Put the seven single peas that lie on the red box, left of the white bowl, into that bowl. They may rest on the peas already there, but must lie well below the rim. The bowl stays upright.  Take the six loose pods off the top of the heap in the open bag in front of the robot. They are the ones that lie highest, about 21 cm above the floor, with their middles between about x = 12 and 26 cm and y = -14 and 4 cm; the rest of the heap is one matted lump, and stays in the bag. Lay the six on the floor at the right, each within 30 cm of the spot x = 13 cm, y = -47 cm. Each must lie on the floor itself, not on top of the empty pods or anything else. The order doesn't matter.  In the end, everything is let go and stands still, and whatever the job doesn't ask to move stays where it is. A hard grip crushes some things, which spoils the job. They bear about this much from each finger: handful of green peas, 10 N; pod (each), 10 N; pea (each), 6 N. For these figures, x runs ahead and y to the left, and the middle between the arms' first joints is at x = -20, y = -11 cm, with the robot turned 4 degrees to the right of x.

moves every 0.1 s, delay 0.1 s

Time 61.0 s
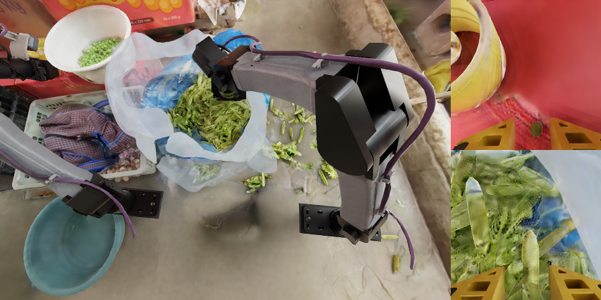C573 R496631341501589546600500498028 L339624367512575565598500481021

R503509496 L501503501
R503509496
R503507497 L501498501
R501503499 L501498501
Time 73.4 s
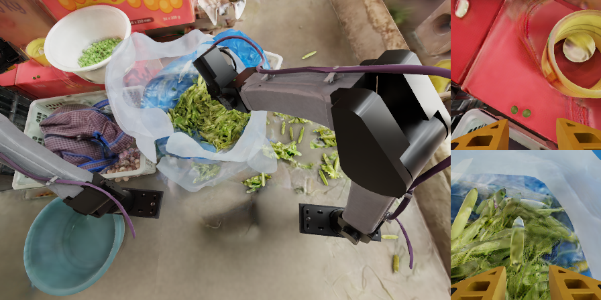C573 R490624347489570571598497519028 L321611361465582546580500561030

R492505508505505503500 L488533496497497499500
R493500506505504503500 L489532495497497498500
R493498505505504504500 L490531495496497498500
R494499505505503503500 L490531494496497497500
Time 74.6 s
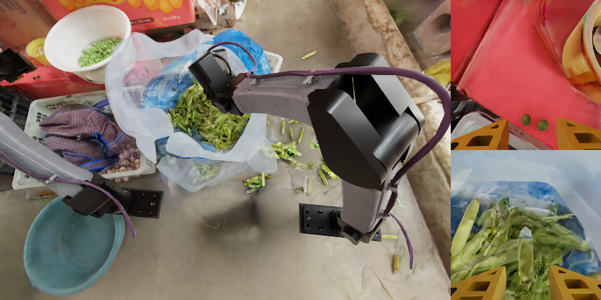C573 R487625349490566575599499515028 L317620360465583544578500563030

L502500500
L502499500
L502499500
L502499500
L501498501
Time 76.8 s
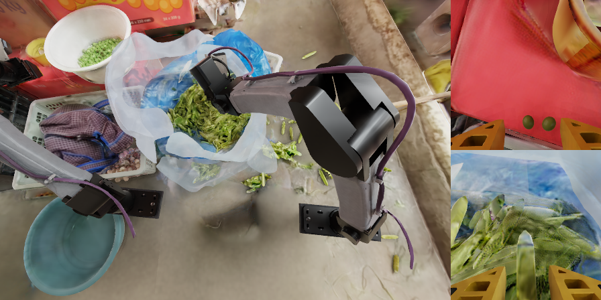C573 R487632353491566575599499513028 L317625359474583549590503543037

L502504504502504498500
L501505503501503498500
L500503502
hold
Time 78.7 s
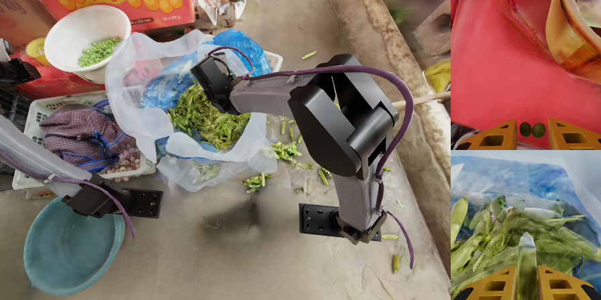C573 R487632353490566575599499514011 L318626360478583552592500539018

R500486490 L501487500
R500472482 L501474500
R501473483 L501475500
R503474485 L501483500
R505478488 L503493497
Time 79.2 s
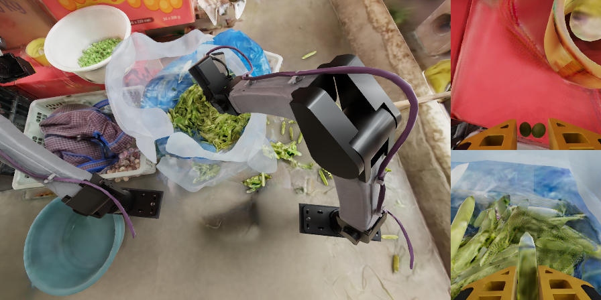C573 R485630351489566575599499515011 L317621361478583552592500539018

R509485490 L503494498
R510488491 L501492499
R508487493 L500492500
R505489496 L500492500
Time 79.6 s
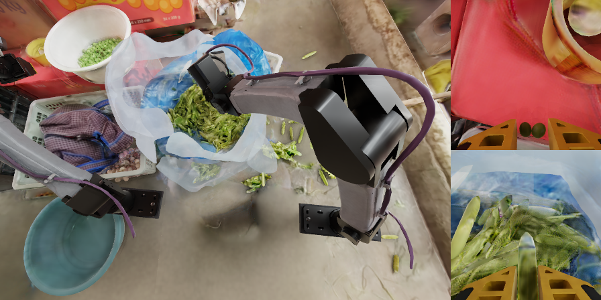C573 R486627349490566574599499515011 L318622360479584551592499539018

R502495497 L500492500
R502502498 L500492500
R501505499 L500492500
R501504500 L500492500
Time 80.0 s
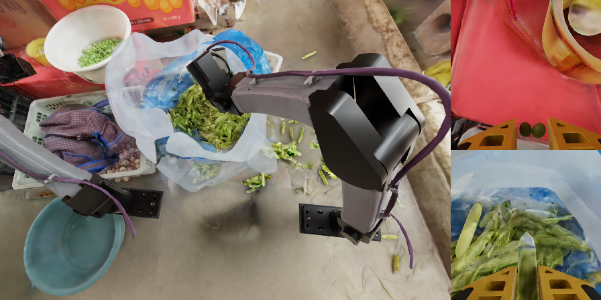C573 R487624349490566575599499514011 L318622360480584551592499539018

R500502501 L500492500
R500502501 L500493500
R500502501 L500495500
R500502501
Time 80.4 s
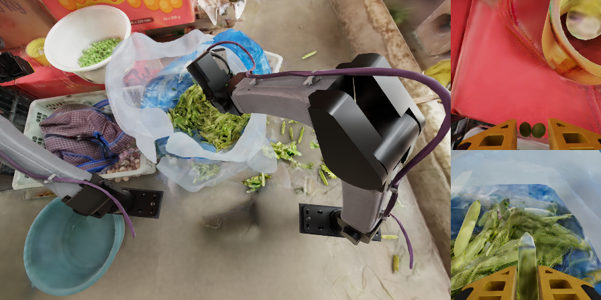C573 R487625348491566575599499513011 L318620360479583552592500539018

R500502501 L501502499
R500502501 L501503499
L501503499
L501503499
L500503500
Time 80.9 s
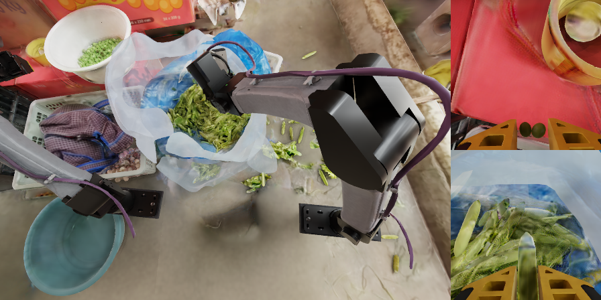C573 R487625348491566575599499513011 L318619360478583552592500539018

hold
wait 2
R508493498 L502495502
R516484495 L505488503
R536475494 L511479505
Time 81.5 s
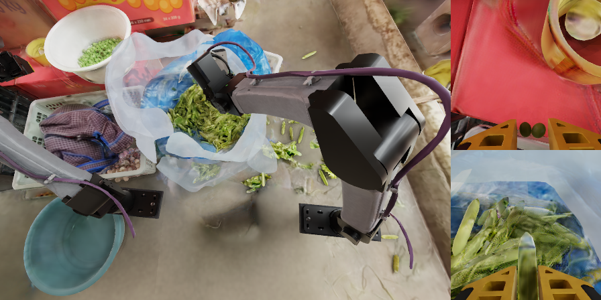C573 R488626348491567574599498514011 L318619360479583551592500539018

R550461498501499502500 L515469506499500500500
R565457506501499503500 L521458508
R571461511501498503500 L527451512499500501500
R571475510500496502500 L534450513
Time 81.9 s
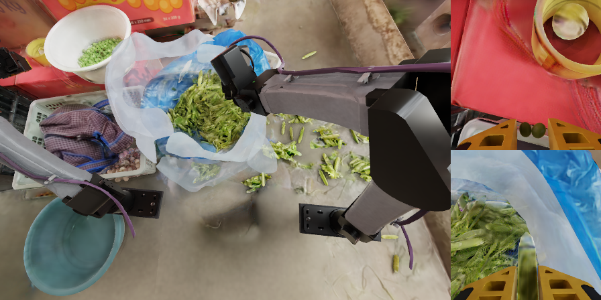C573 R506619346495568573599497510011 L322614360481584551592498538018

R568485509500494502500 L536453512497498501500
R564492511500492502500 L538459508496497500500
R562494514501491503500 L538463507495496500500
R558501518503490503500 L540467505494496500500
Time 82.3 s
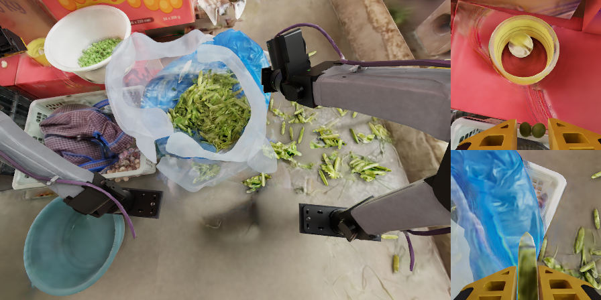C573 R534618348498572570600497506011 L334600365483584552594497535018

R555508520504490503500 L541469505494495500500
R549518523504489503500 L544474506494495501500
R546526526504489503500 L545478506494495501500
R543539529503489502500 L546486506494495501500
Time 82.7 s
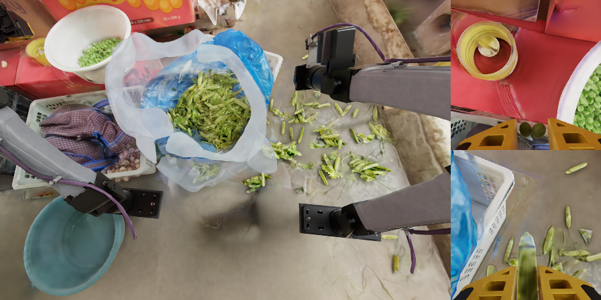C573 R559624354497572569600498505011 L350592369485586548594497534018

R543548527501489502500 L545492507495495501500
R543545529502489502500 L542502507495494502500
R544537535504490502500 L541511506495494502500
R546529542508490502500 L537524504494494501500
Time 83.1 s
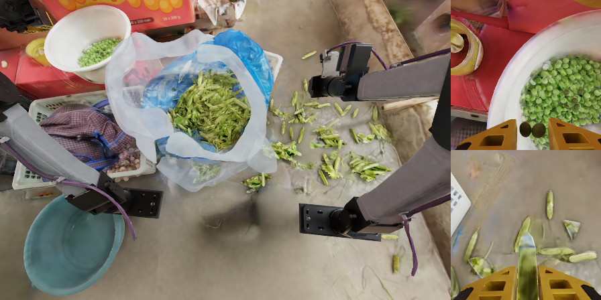C573 R575643356496578563600500507011 L364591372487588545594497534018

R548527544509490501500 L531531507496494502500
R547533540507490501500 L522531509498494503500
R547539536506491501500 L517528511501494505500
R540543531505491501500 L511522513503495505500
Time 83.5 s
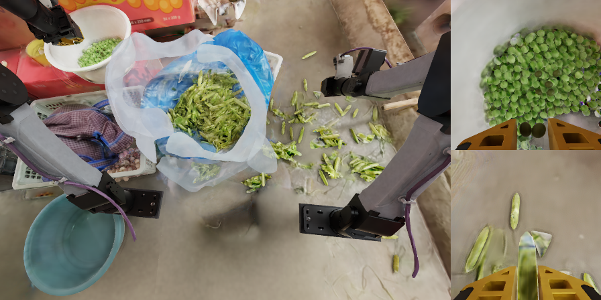C573 R596658367495577563600500508011 L378604372490593536594497535018

R534546526505491501500 L507520513504495506500
R523544521504491501500 L503516513504495506500
R515541518505491501500 L501516511504496506500
R507532515505492501500 L499513510504496506500
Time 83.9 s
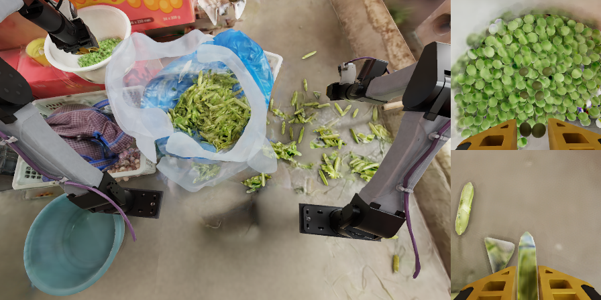C573 R606672371494578562600500509011 L382611373489593536593497536018

R503525513506493502500 L497512509503497505500
R500515511506494502500 L496507509503497505500
R500508511506495502500 L496505509503497505500
R500503510506495501500 L497505507502497505500
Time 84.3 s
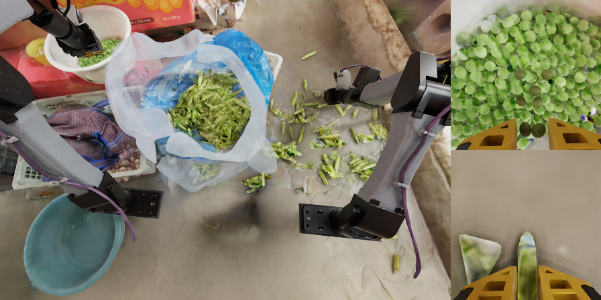C573 R607681372493578562599500511011 L382615373489592537593497536018

R500500510506495501500 L497505506501497505500
R500501509505495501500 L497503506501497505500
R499502508505495502500 L497502506501497505500
R499502508505496502500 L498503505501497505500
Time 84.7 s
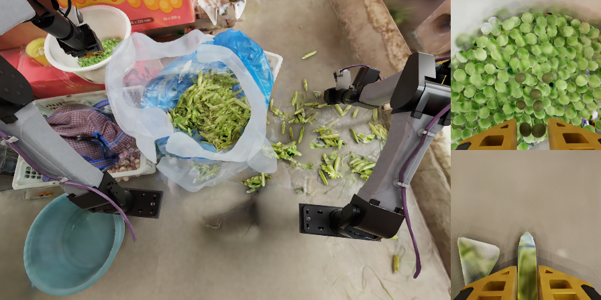C573 R608681373493577563599500512011 L382615374488592538593497537018

R499502507504496502500 L498503505501498504500
R499502505503496502500 L498503504501498504500
R500500503502497501500 L498502502
R499499503 L497503501
